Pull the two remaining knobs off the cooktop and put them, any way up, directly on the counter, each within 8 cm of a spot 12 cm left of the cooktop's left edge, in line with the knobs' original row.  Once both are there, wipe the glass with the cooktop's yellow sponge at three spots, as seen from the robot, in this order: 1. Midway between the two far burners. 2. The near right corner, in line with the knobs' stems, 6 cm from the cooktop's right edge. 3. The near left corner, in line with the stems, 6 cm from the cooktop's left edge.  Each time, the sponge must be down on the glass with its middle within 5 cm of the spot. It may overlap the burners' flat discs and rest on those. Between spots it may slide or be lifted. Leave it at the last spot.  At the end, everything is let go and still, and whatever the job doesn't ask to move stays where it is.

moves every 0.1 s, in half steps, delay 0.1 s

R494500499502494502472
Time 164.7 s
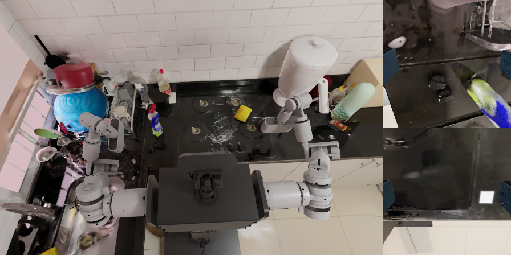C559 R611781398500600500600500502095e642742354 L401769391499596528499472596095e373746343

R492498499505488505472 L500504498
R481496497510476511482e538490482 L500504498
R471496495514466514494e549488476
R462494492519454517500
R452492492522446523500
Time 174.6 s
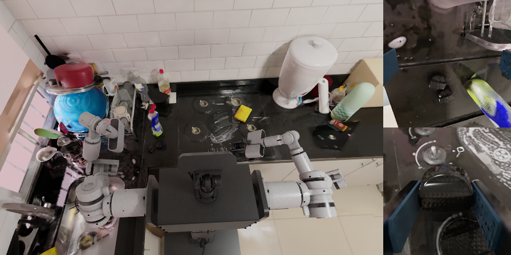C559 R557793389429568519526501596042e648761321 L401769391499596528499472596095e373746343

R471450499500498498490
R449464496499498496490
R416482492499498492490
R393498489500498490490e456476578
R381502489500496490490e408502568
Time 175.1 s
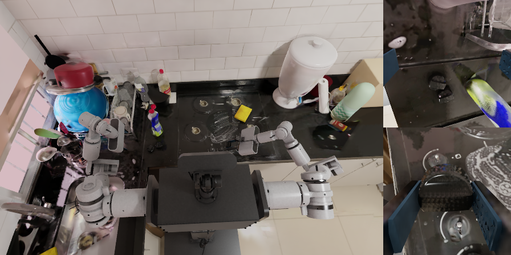C559 R544784388433572517526502597042e643756334 L401769391499596528499472596095e373746343

R374502486498496490490
R368500485500496490490
R368502485500496488490
R369500483498498490490
R369500483498498490490
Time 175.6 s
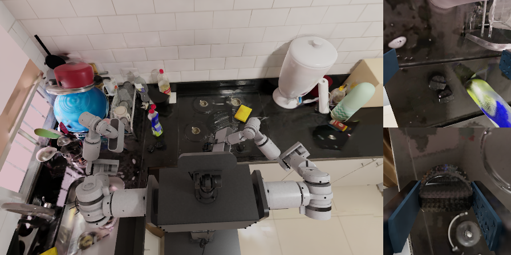C559 R510785384440579514524501597042e611756348 L401769391499596528499472596095e373746343

R369502483498496488490e370464524
R365500482498496490490e371454515
R370504485498496490490
R371510483496496488490
R392522487499498494490
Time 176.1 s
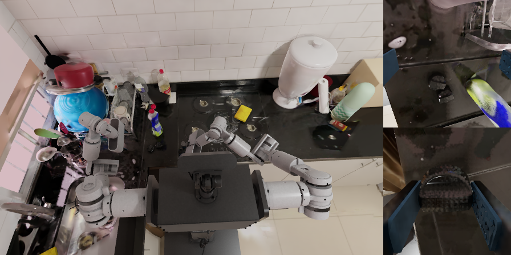C559 R475788380449585510522502597042e578747352 L401769391499596528499472596095e373746343

R414530494
R447526497e463472498
R469518497e486470514
R486508502
R496500503
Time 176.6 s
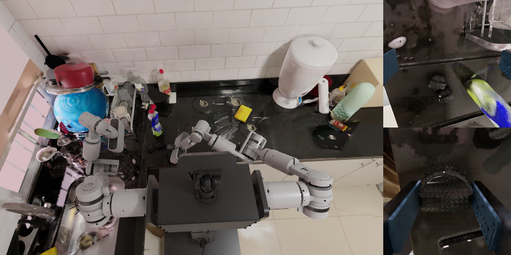C559 R459794379451586511522500598042e563739350 L401769391499596528499472596095e373746343

hold
hold
R500514500
R500530500
R500530500
R500526500
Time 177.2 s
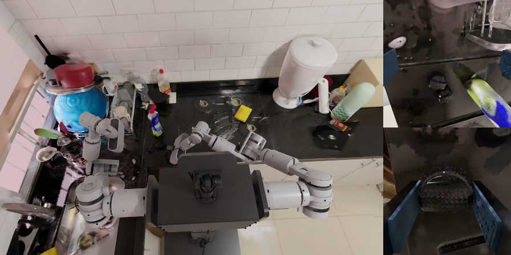C559 R458798380450586511522501598042e563739350 L401769391499596528499472596095e373746343

R500514500
Re503494508
Re501492508
hold
hold
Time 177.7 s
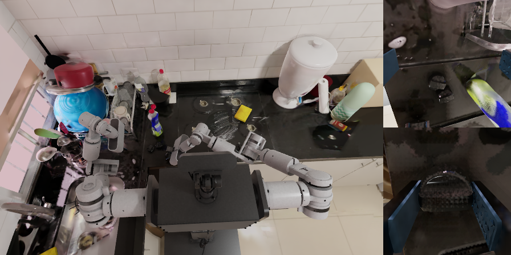C559 R458800379450586511521500598042e563739350 L401769391499596528499472596095e373746343

hold
R500502500500500500522
R500500500500500500522
R500500500500500500514
hold
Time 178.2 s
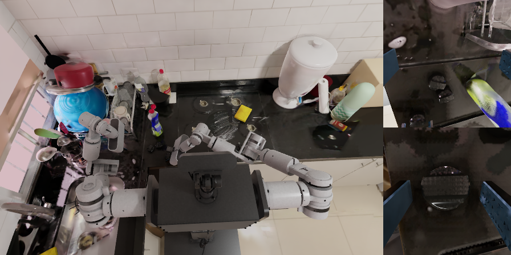C559 R458800379450586511521500598062e563739350 L401769391499596528499472596095e373746343

hold
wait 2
R504486499
R508474499
R516446497
R526422498
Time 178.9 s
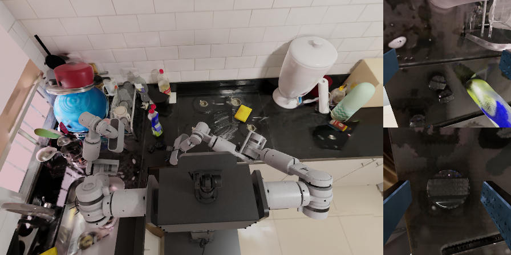C559 R458797379450586511521500598063e564739351 L401769391499596528499472596095e373746343

R555424503500498502500
R580436507500496502500e577494546
R608466513501494506500e612512542
R627486520502490510500
R639502522499492508500
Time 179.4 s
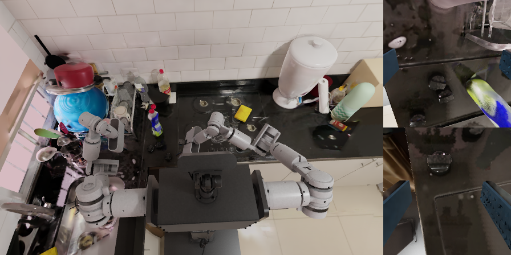C559 R479779380446584509517500599063e584738360 L401769391499596528499472596095e373746343

R635502520499492508500
R637502522501492508500
R639504522501494508500
R637502520499494508500
R637502518499492508500
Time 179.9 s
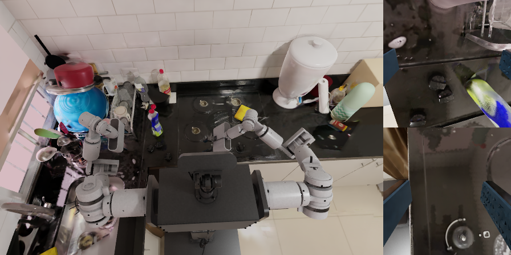C559 R515780384439579504507501600063e623743358 L401769391499596528499472596095e373746343

R635500518499492508500
R635500518499494508500
R632504517500492510500
R634510516500490512500
R609526512499496506500
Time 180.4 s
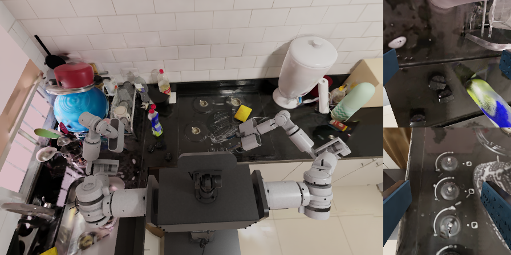C559 R551780389431572498497500600063e652740346 L401769391499596528499472596095e373746343

R584540508
R551536504
R527528502
R510514500
hold
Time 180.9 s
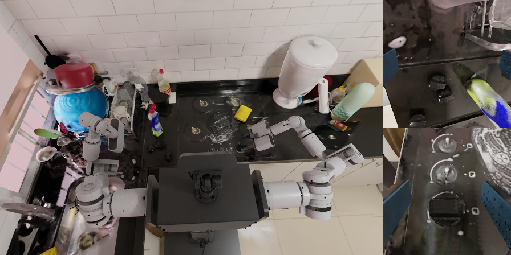C559 R567787390430571497496500600063e661739337 L401769391499596528499472596095e373746343

hold
hold
R498510500
R498522500
R500532498
R500540498
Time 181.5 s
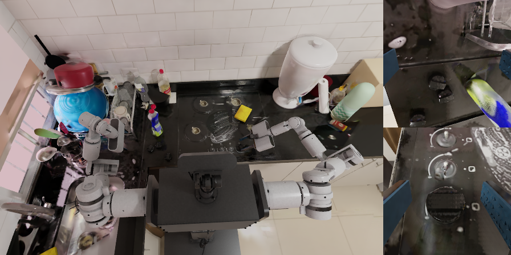C559 R568790391430571497497500600063e661740336 L401769391499596528499472596095e373746343

R500536498
R500528500
R500514500
hold
hold
